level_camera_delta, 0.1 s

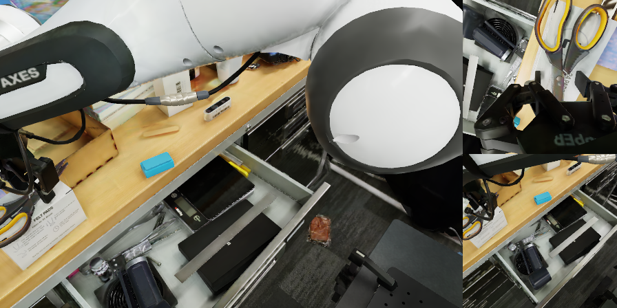R -332 488 372, 2 100 -1, -93 2 36, 51. Camera 935, 0 73 69, 100 0 0

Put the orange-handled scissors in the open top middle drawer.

R499513500501500503499
